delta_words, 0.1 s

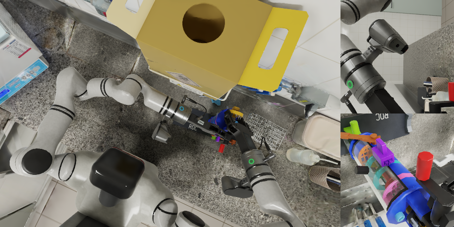R 202 600 54, -8 62 78, -83 -47 29, 49. L 173 602 -7, 88 17 -44, -17 98 5, 16. Camera 933, 0 99 11, 100 0 0

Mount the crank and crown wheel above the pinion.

R tipaway 0 close 42 L right 1 down 2 away 6 ccw 1 close 16
